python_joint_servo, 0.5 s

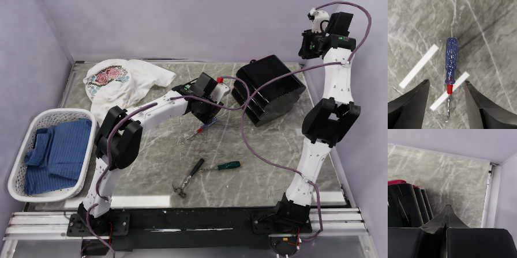R joints -16 136 143 -46 -18 -19, 598 -438 219, 80 10 -59, 17 -98 6, 0. L joints -43 127 105 -33 2 4, 391 -63 76, 39 -42 -82, -74 -68 0, 50. Camera -124 9 860, 50 -3 -86, -2 -100 2
right.servo_j([-0.288, 2.375, 2.494, -0.802, -0.315, -0.340])
right.gripper.move(0.000)
left.servo_j([-0.757, 2.211, 1.830, -0.579, 0.042, 0.067])
left.gripper.move(0.050)

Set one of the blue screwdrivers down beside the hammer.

right.servo_j([-0.286, 2.369, 2.478, -0.798, -0.312, -0.337])
left.servo_j([-0.759, 2.213, 1.831, -0.574, 0.051, 0.074])
